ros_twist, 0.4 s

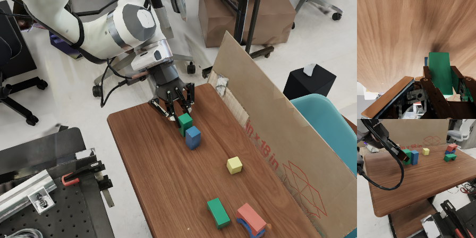R 590 181 47, 12 -70 -70, 98 18 -1, 29. Camera 373 -326 727, 24 59 -77, 93 -38 0

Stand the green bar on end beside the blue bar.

twist: {linear: {x: -0.003, y: -0.004, z: -0.009}, angular: {x: -0.01, y: 0.02, z: 0.00}}
gripper: {position: 0.006}
